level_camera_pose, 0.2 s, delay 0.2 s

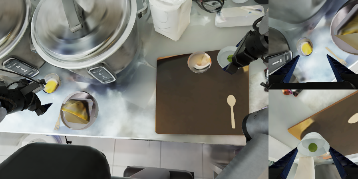R 199 782 332, -22 97 14, -54 0 -84, 101. L -594 754 232, 11 90 41, 50 31 -81, 102. Camera 851, -22 93 28, 97 23 0
R550696333478597514446500416101 L351689308511590541550531419102

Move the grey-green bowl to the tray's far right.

R550698334479597514444500417061 L351689308511590541550531419103
